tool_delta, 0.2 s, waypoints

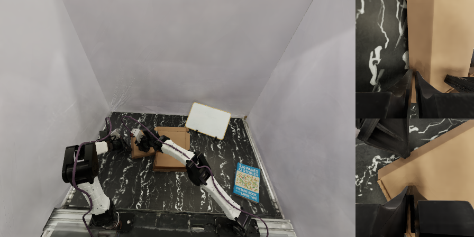R -225 835 506, -78 58 23, 27 -1 96, 3. L -296 860 515, 41 70 58, 78 -60 18, 3. Camera 887, 2 73 68, 100 -3 0

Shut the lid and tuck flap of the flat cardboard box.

R489498501501497501499 L496506507491500495499
